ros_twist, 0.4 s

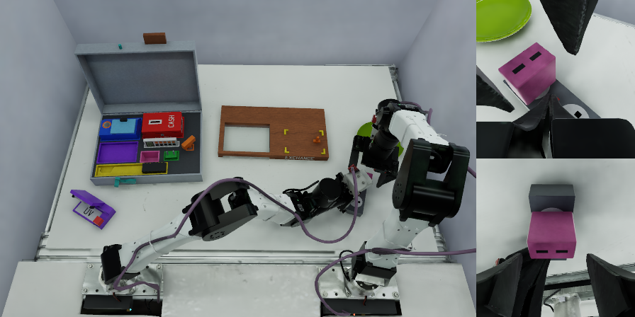R 277 -355 81, -1 0 -100, -30 -95 0, 73. L 255 -339 43, 45 -87 -21, -89 -46 0, 0. Camera -166 6 976, 49 0 -87, 1 -100 0

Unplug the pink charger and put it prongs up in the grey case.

right_twist: {linear: {x: -0.001, y: 0.000, z: -0.017}, angular: {x: 0.00, y: 0.00, z: 0.00}}
right_gripper: {position: 0.074}
left_twist: {linear: {x: 0.000, y: 0.000, z: 0.000}, angular: {x: 0.00, y: 0.00, z: 0.00}}
left_gripper: {position: 0.000}
